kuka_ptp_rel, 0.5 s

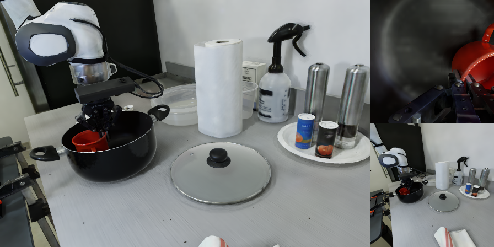R joints -2 17 -4 -150 1 165 -96, 410 -48 72, -4 0 -100, -100 3 4, 5. Camera 255 -683 384, 51 74 -43, 79 -60 -10

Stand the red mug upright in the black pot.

PTP_REL {A1 -0.13, A2 0.14, A3 0.11, A4 -0.04, A5 -0.14, A6 0.15, A7 0.12}
GRIP(0.0)
